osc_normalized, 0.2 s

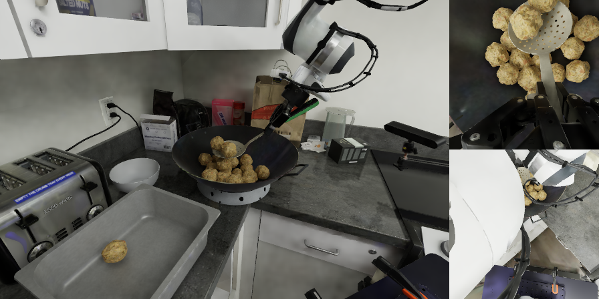R 592 -68 216, 18 51 -84, 85 -52 -13, 17. Camera 47 362 492, 80 -39 -46, -44 -90 1

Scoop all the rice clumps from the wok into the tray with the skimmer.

[-0.002, 0.001, -0.002, 0.000, 0.000, 0.000, 1.00]
